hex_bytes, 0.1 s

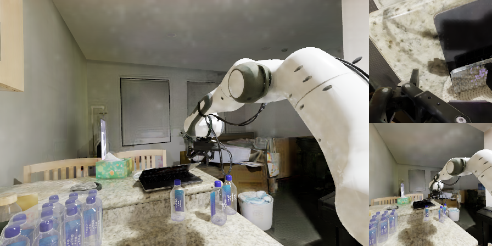R 74 230 1013, -14 93 35, -99 -11 -8, 89. Camera 439, 0 -1 100, 100 3 0

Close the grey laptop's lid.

8327FD87C80E85973B006
